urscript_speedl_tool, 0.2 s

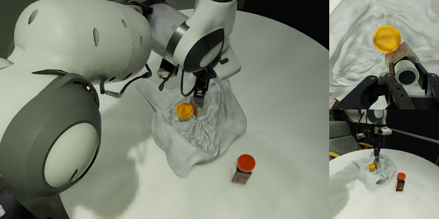R 99 763 511, -1 100 -2, 24 2 97, 32. Camera 873, 0 85 52, 100 0 0

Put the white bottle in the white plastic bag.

speedl(in_tool([0.000, 0.000, 0.023, 0.00, 0.00, 0.00]), a=5)
rq_move(255)
